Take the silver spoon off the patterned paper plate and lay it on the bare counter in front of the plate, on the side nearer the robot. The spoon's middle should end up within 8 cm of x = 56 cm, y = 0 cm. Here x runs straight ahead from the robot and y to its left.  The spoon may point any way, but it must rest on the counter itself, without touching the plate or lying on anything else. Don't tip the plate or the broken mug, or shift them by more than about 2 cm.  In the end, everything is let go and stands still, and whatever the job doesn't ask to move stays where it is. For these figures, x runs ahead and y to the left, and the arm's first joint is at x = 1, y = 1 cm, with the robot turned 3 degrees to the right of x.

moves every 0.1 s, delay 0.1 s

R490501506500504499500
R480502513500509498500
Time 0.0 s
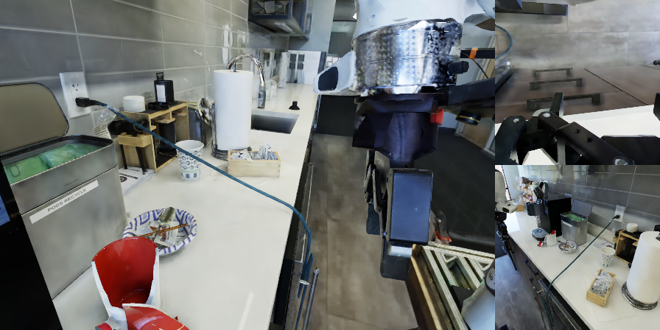C524 R539551304506597477470480407089e650453326

R468503521500514497488
R458503527500517496488
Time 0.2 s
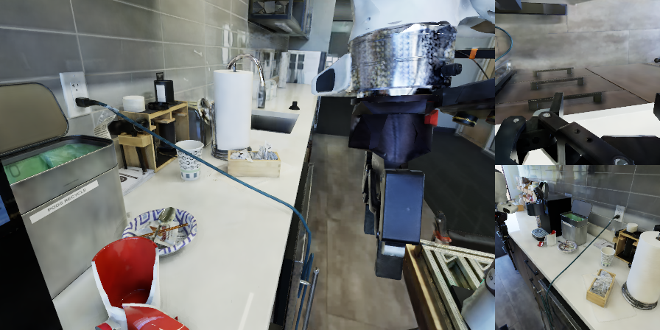C524 R537552305506597477466480408087e649452325

R453503528500518496492
R451504529501518495493
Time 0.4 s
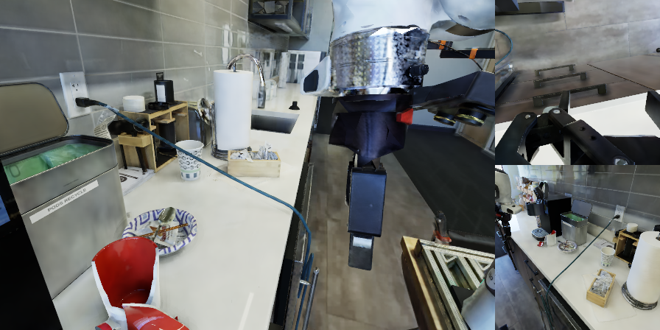C524 R533552309505597476459480411077e644451325

R450505530501518495493
R451505530501518495493
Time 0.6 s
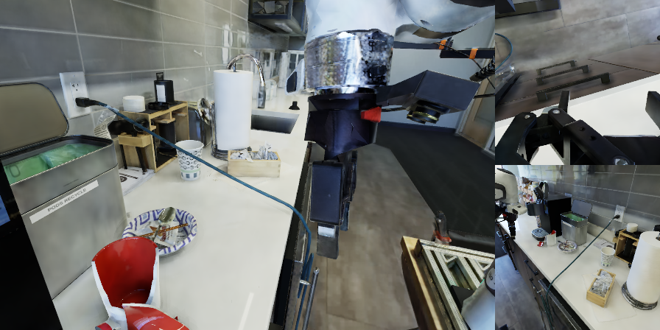C524 R527553312504597475450480415073e638450326

R451505530501518495493
R451505531502518495493
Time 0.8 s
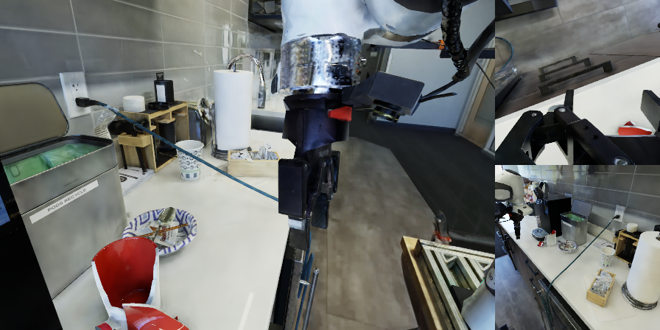C524 R521554316504597474443481420070e631449327

R452505530502518495493
R451505530502518495493
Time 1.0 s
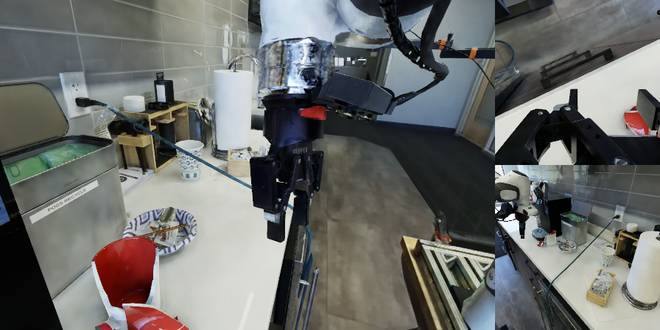C524 R513555321504596474434483427062e623449328

R450506530501518495492
R451506530501518496495
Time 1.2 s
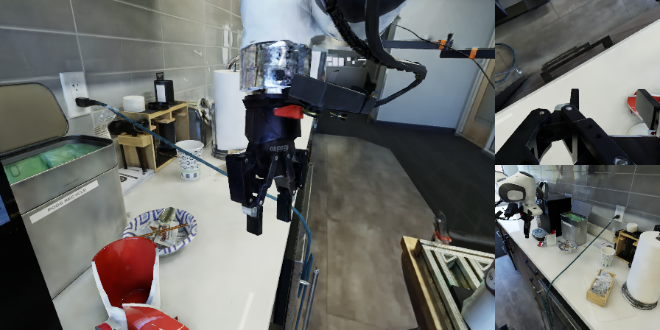C524 R509556324503596474429484432057e619449330

R451507531501518496493
R451507532502518495493
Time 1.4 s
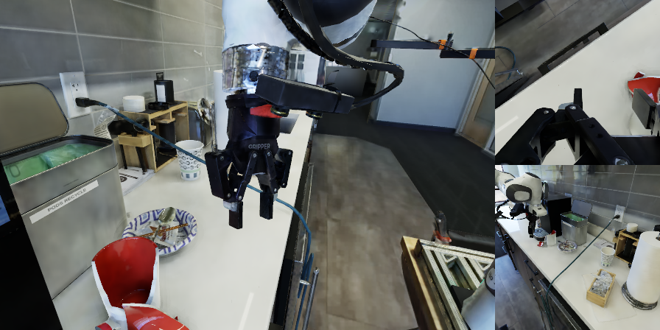C524 R501557328502596473421485440053e611450332

R452507531502518495495
R451508531502518495492
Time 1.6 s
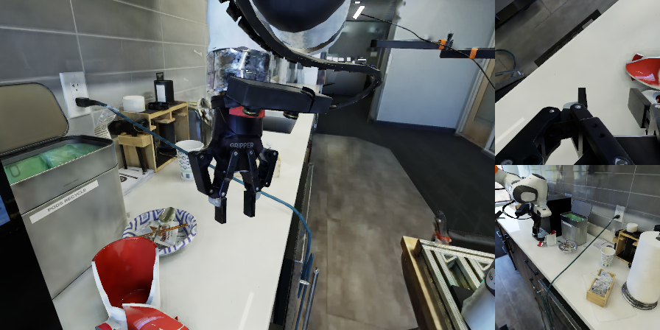C524 R496558331502596473417487446047e607451333

R452509530501519495492
R453509530501518495495
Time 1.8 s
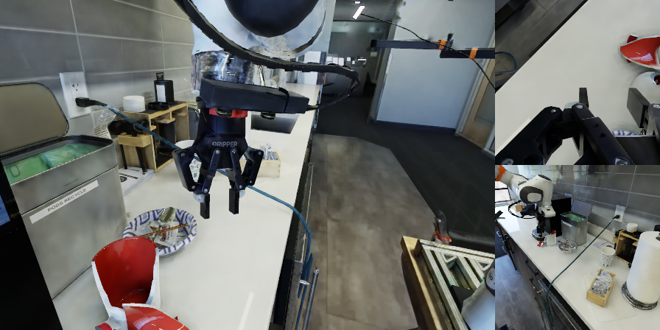C524 R490559335501596473412488453042e601453335

R453510530501518495493
R453511531501518495493
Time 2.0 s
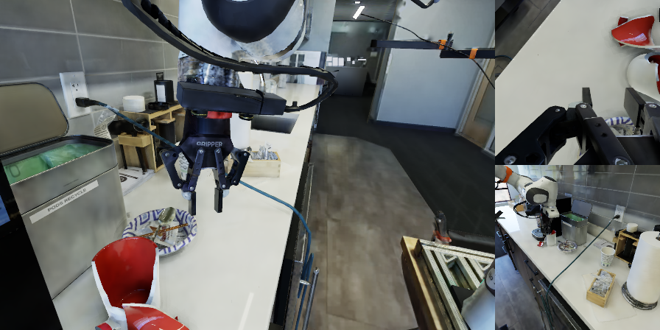C524 R484561339501596473408490462039e595455337

R454511530501518495494
R455513530501518494500
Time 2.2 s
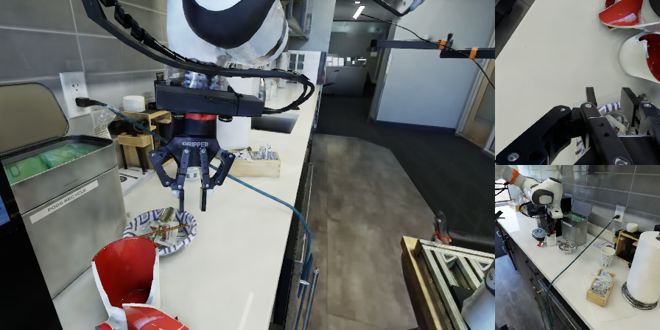C524 R478563342499596473405491470032e590458339

R456514529501518494500
R459514527501516494500
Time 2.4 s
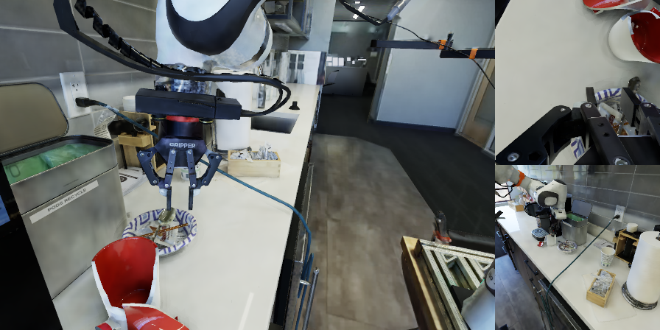C524 R471565347498596473402493481032e584462342

R469511521501512495500
R474511517501510495500
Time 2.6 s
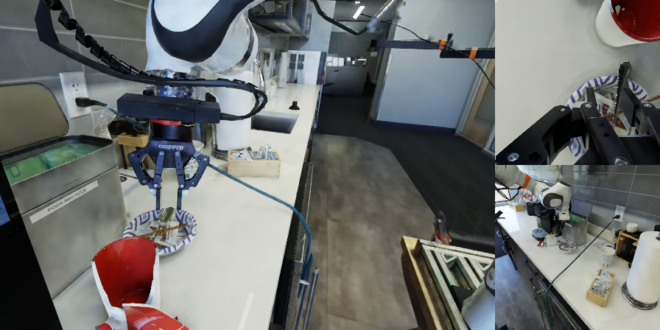C524 R467567349498596473401494487032e580464343

R480511514501509495500
R483510512501509495500
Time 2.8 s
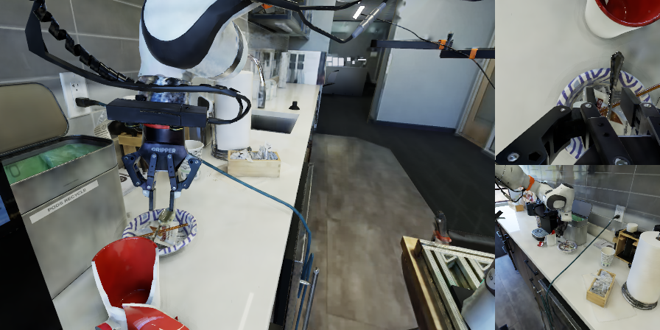C524 R463569351498596473400495492032e576467344

R485510511501508496500
R487508510501506496500
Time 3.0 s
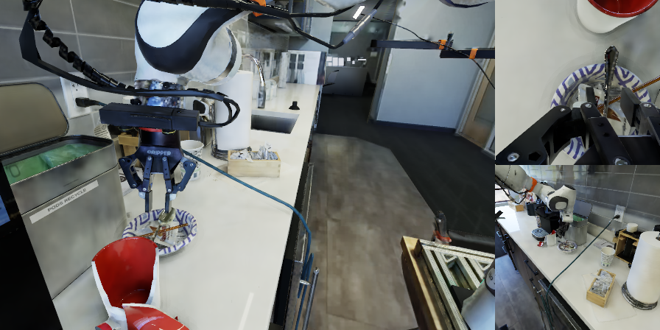C524 R461571352498596473400497496032e574469345

R489506508501505497500
R490505507501505497500
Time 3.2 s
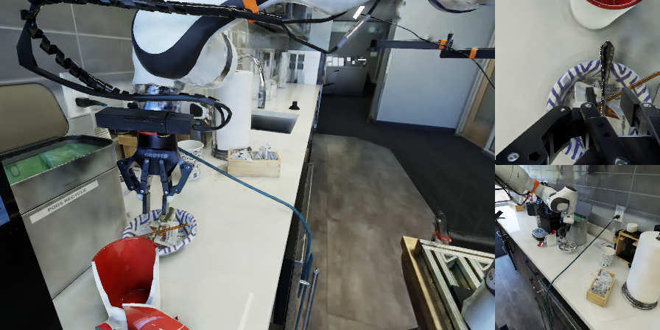C524 R459573353498596473400497499032e572470346

R491504507501505497500
R491504507501505497500
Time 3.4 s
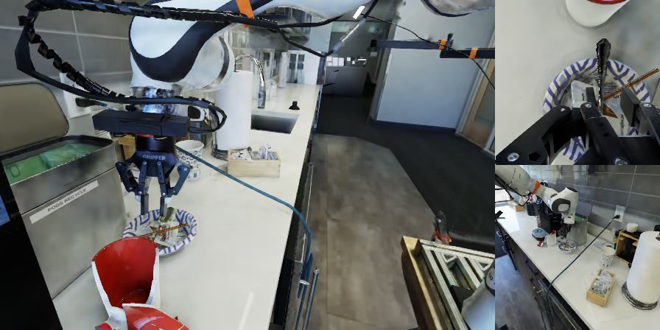C524 R458574354498596473400498502032e571472346

R492504506501504497500
R494502505501503497500
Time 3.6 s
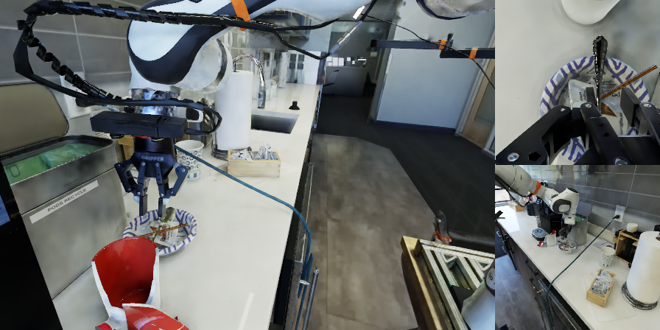C524 R457575355497596473400498504032e570472346

R496500504501502498500
R498498503
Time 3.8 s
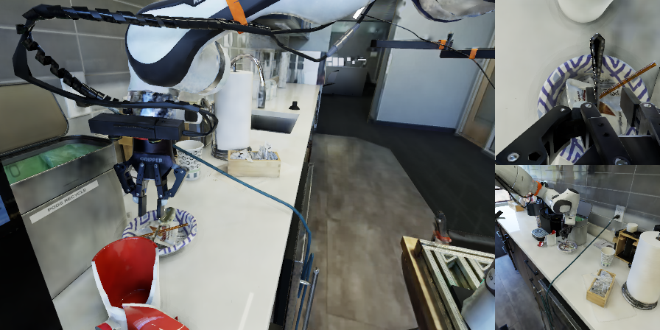C524 R457576355497596473400499505032e570473346

R499497502
R499497502
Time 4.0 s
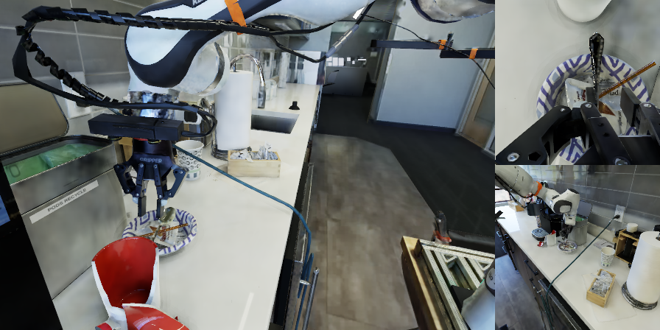C524 R456576355497596473400499505032e569473347

R499497502
R499498502
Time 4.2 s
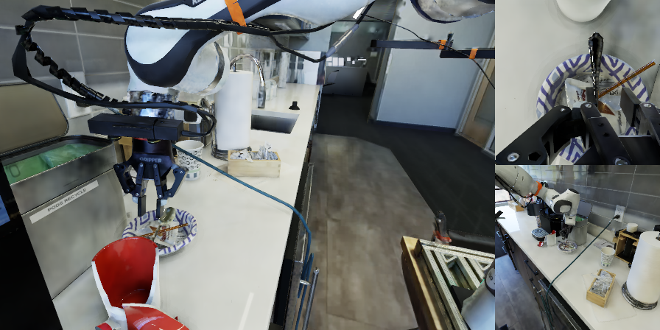C524 R456576355497596473400499505032e569473346

R499499502
hold
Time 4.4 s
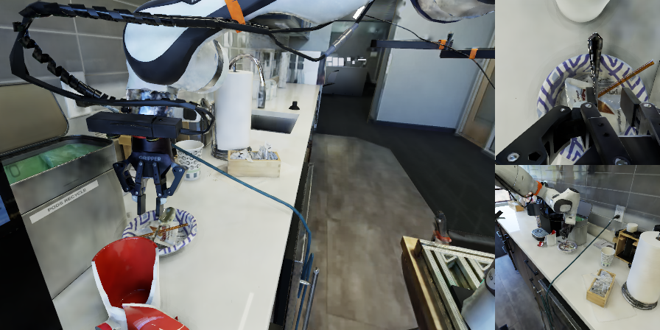C524 R456575355498596473400500506032e569474346

hold
hold
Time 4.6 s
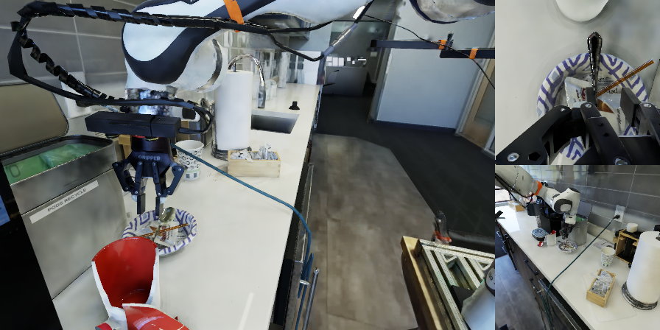C524 R456575356498596474400500506032e569474346

hold
hold
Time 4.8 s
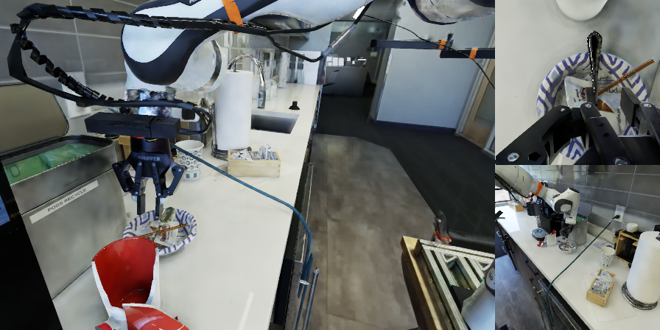C524 R456575356499597474400500506032e569474346

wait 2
R502509494500499500500
R503518490
R504518490
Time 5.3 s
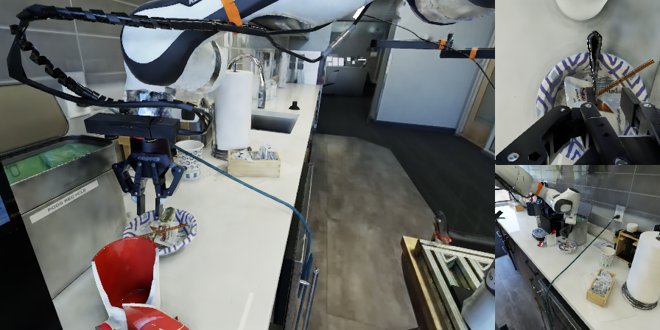C524 R456576355499596474400501506032e568474346

R503522490500499500500
R502521492
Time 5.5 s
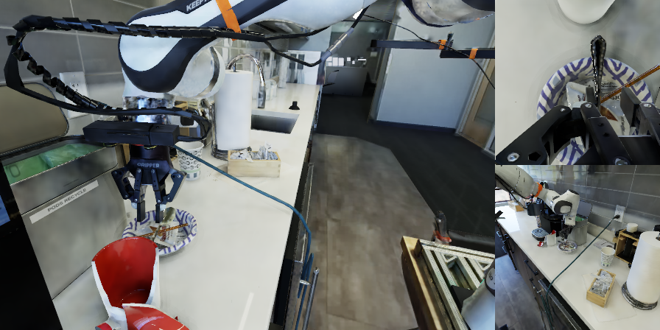C524 R457579354501596473400502505032e568475346

R501520493501499502500
R501518495
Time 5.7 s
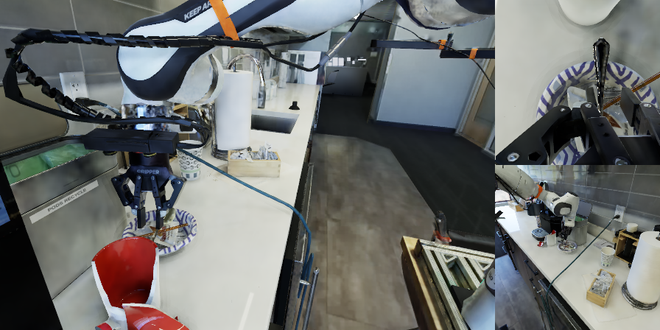C524 R457582352502596473400503504032e567476346

R501515495
R502513496
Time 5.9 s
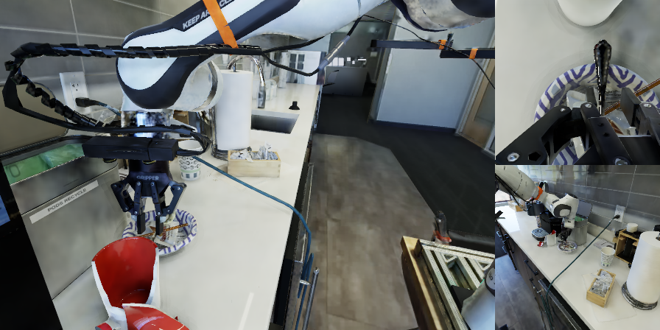C524 R457584352502596474400503504032e566477345

R502512497
R501510498
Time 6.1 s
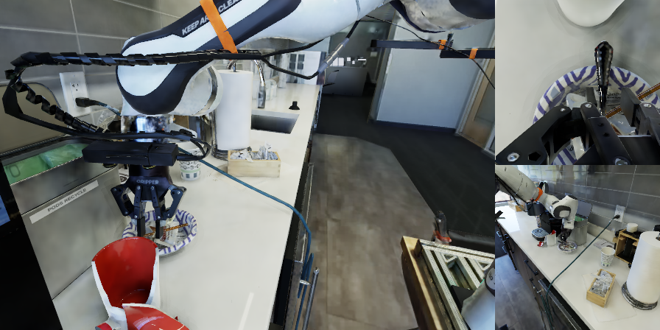C524 R457585351502596474400503504032e566477345

R501509498
R501509497
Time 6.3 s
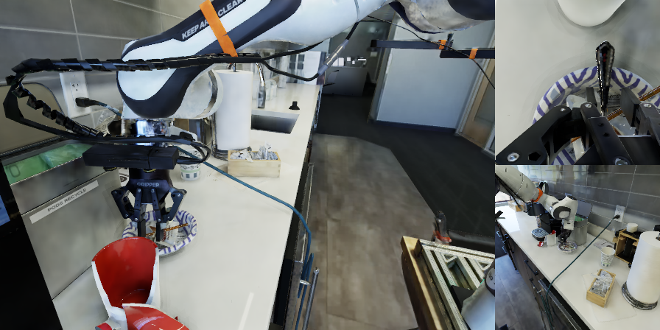C524 R457587351502597474400503504032e565477345

R501509497
R501508497
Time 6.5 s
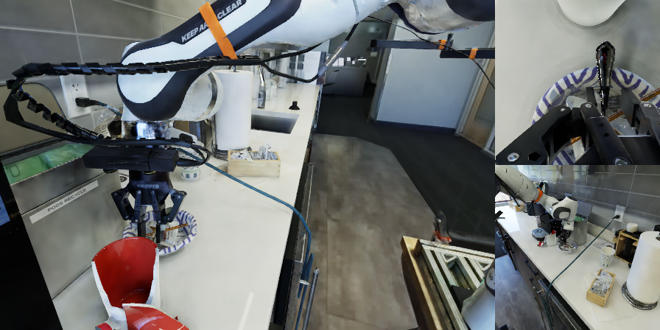C524 R457587351502597474400503504032e565478345

R501506498
R501504499
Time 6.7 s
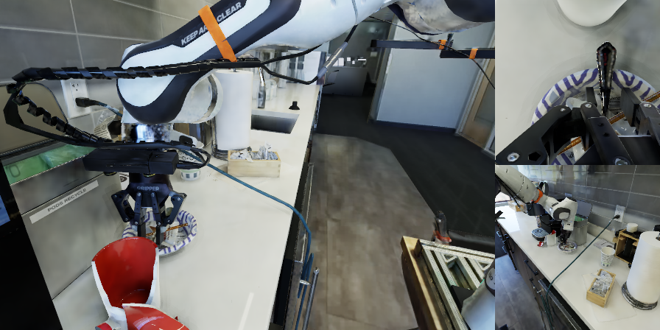C524 R457588350502597474400503504032e565478345

R501503499500500503468
R502502498500499502468
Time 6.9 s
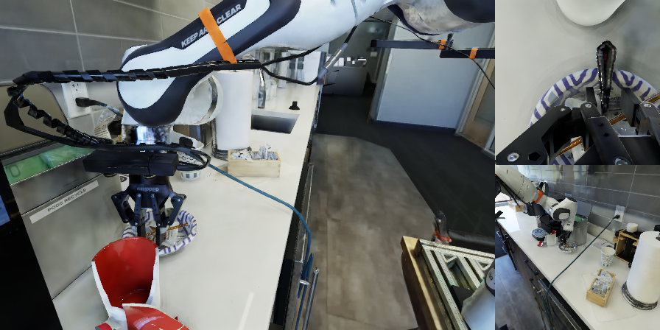C524 R457589351501597474400502504030e565478345

R502500498499499502472
R503498498499499501482
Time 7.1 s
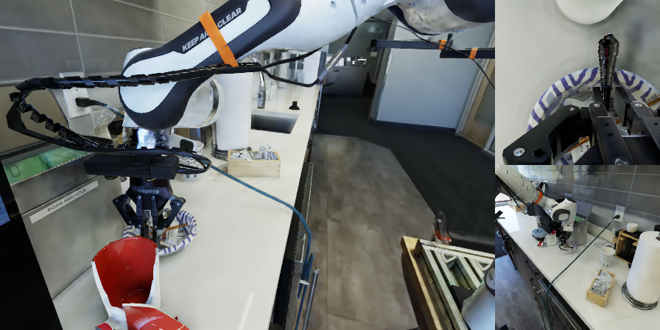C524 R457590351500597475400501504014e565478345

R502496499499500501491
R502496499499500500492
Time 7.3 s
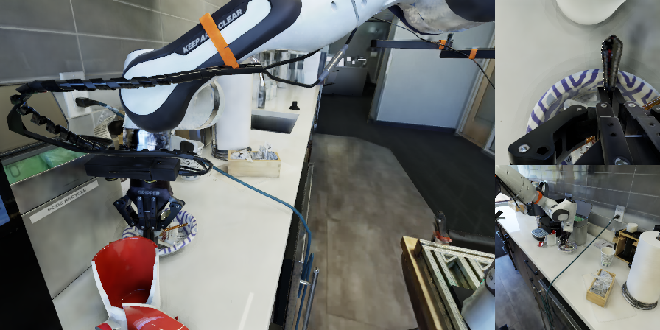C524 R457590350500597475400501504009e565478345

R502496500499500500492
R501497500
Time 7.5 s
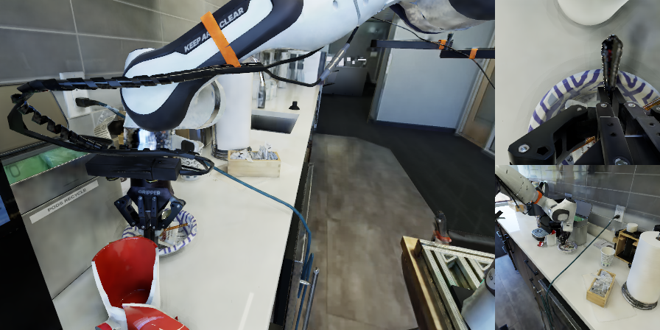C524 R457590350500597475400501503009e565477345

hold
hold
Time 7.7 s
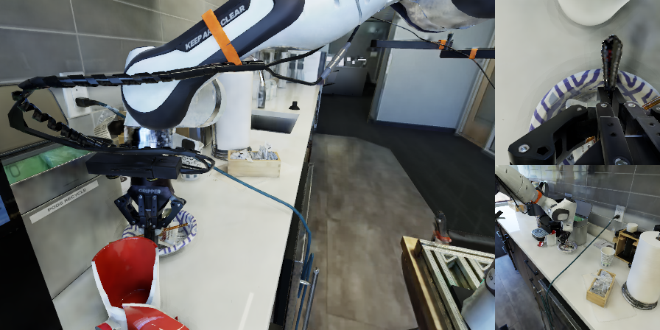C524 R457589350499597475400500503009e566477345

hold
hold
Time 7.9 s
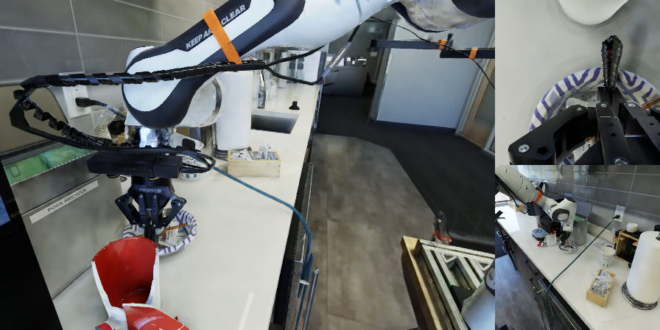C524 R457589350499597474400500504009e566477345

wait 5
R501492502
R502483505
R511472510
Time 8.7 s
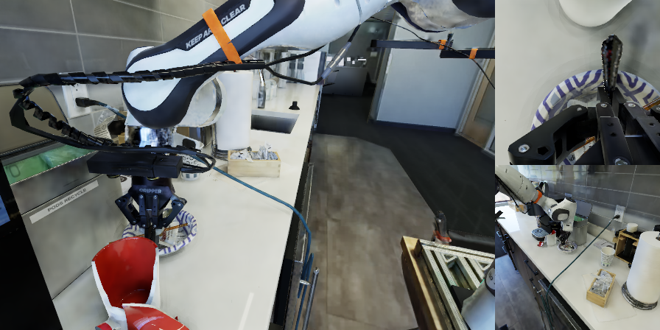C524 R458589350500597474400501504009e566477345

R519462514
R532464516501500500492
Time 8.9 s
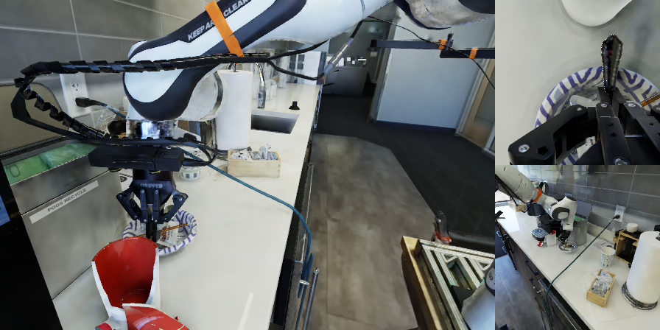C524 R458585351500596474400501503009e568475345

R543470515502500500492
R538481510
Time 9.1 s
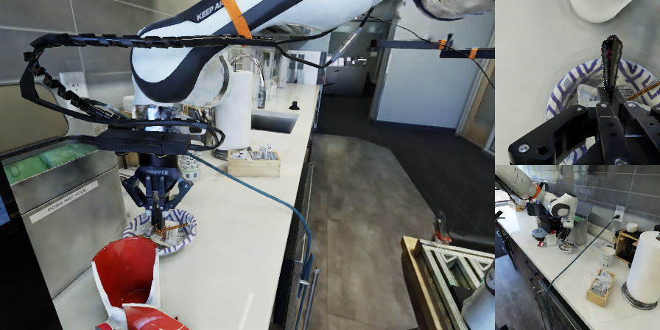C524 R461580354500596474400501503009e571472346

R543491508503500500492
R546497508504500500492
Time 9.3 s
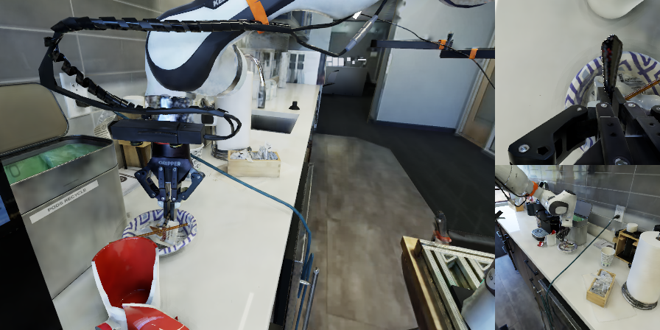C524 R467577356500597474400501503009e576468345

R537500508504501501492
R539504510504501502492
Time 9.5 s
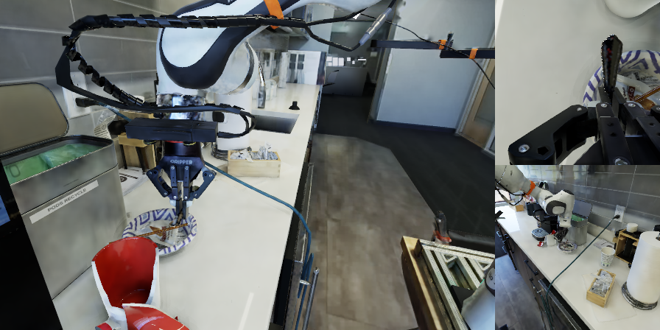C524 R473576356501597475400502503009e579465344

R541508511505501502492
R533508510504500502492
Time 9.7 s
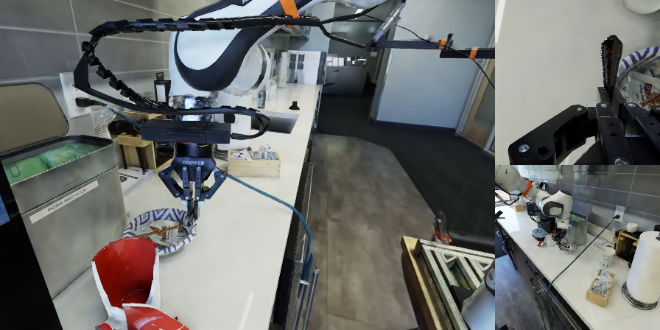C524 R478577357502597476400502503009e583462344

R533515510505500502492
R532520509505500502492
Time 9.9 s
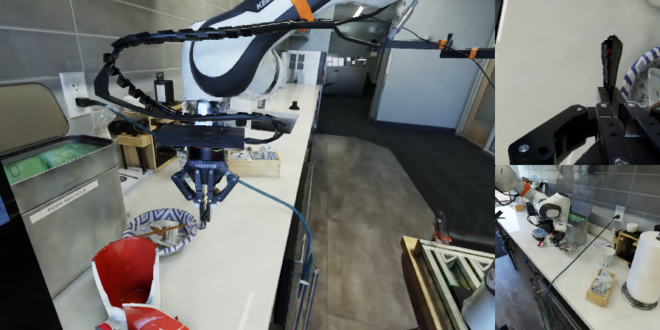C524 R484579358502597476400503503009e586460343

R525519509505500502492
R521522508504500502492
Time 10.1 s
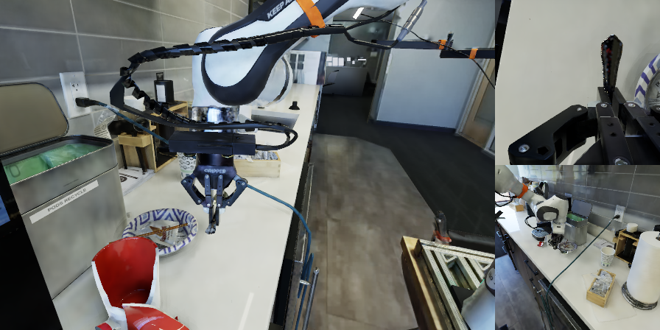C524 R489583358502597477400503503009e588459343

R515521508504500502492
R510518508503500503492
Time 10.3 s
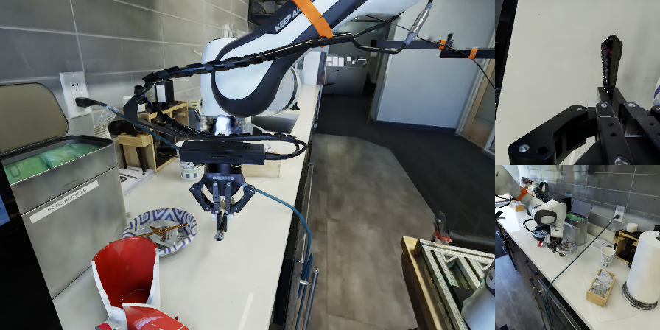C524 R492586358502598478400503503009e588459342

R506516508503500503492
R502515507503500503492
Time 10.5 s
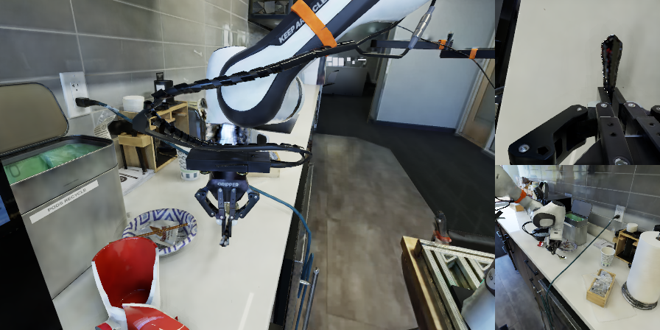C524 R494589359502598479400503503009e588459343

R499513506502501502492
R497511506
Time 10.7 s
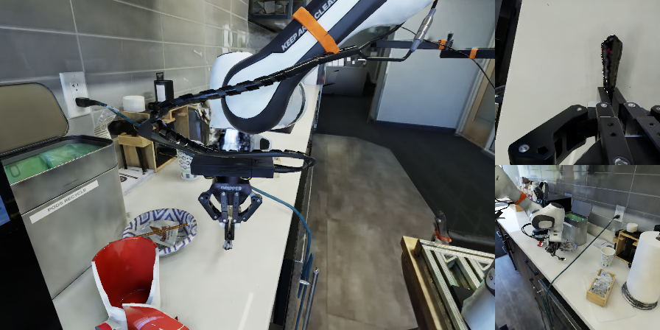C524 R495591359502598479400502503009e588459343

R495511506
R494511506
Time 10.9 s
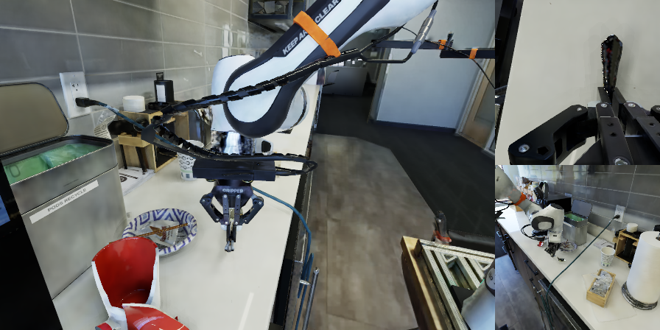C524 R496592359502598479400503503009e588459343

R494512506
R493512506
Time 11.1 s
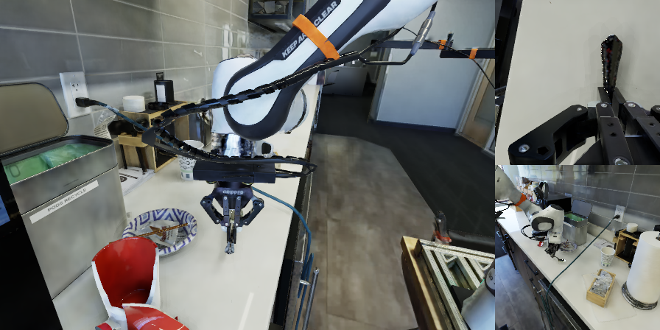C524 R496593359502598479400503503009e588459343

R493511506502500502492
R493510506502500503492
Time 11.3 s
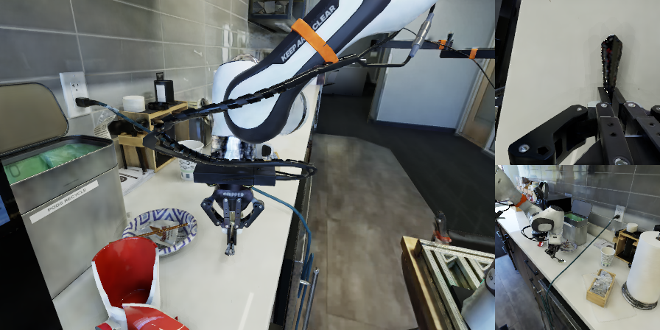C524 R496594359502598479400503504009e587460343

R493508506502500503492
R493506505
